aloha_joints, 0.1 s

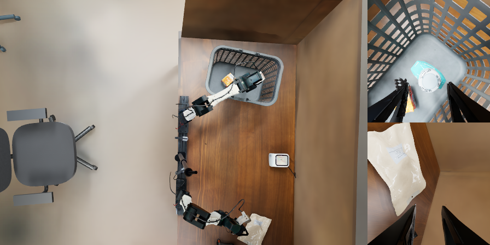R joints -24 97 41 30 9 -79, 411 -463 133, 76 -50 -42, 27 -34 90, 36. L joints 30 106 98 -53 0 1, 399 482 204, 42 23 -88, 49 -87 0, 58. Camera -56 186 2009, 3 2 -100, 100 3 3
[0.522, 1.856, 1.702, -0.931, 0.001, 0.016, 0.55, -0.415, 1.687, 0.719, 0.531, 0.157, -1.374, 0.34]

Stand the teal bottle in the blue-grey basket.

[0.520, 1.835, 1.962, -1.158, 0.000, 0.015, 0.55, -0.415, 1.687, 0.719, 0.531, 0.157, -1.374, 0.34]
